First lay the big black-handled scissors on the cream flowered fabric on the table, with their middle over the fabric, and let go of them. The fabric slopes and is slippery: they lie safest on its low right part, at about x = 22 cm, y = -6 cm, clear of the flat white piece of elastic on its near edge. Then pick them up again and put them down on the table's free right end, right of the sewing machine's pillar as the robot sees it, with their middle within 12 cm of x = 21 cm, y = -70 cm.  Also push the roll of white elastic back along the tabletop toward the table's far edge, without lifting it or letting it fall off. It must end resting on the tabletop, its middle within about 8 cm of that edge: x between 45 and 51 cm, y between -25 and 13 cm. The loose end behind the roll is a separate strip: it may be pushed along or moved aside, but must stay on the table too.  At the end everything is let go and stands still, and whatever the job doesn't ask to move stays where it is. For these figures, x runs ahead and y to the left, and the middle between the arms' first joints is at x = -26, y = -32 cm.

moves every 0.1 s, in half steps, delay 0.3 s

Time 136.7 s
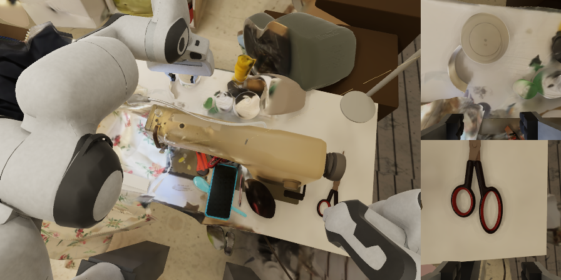C573 R596691246495598483594499467053e549552196 L478685359504597476599492485053e444583268

hold
hold
hold
hold
hold
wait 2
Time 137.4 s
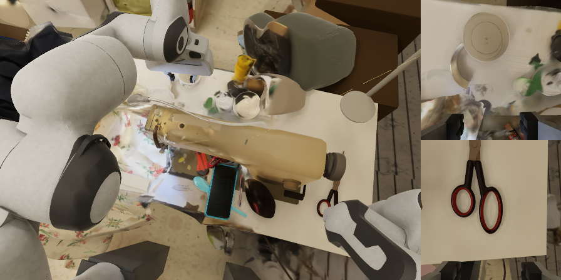C573 R596691246495598483594499467053e549552196 L478684358503597476599493485053e443582267

hold
hold
hold
hold
hold
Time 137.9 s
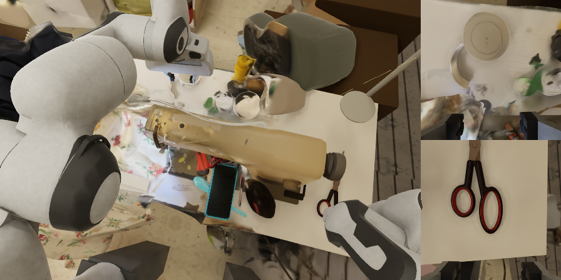C573 R596691246495598483594499467053e549552196 L477684358503597476599493485053e443582267

hold
hold
hold
hold
hold
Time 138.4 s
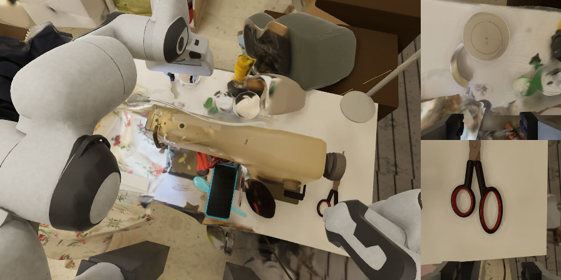C573 R596691246495598483594499467053e549552196 L478684358503597476599493485053e443582267

done
